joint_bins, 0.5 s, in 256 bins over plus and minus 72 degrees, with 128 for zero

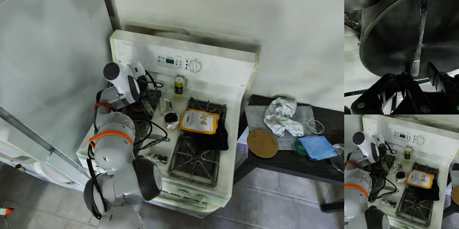R joints 35 54 -20 -58 -2 147 42, 860 326 120, 64 0 -77, 17 97 15, 30. Camera 179 -9 891, 53 11 -84, 21 -98 0

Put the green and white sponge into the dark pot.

128 128 128 128 128 128 128 92
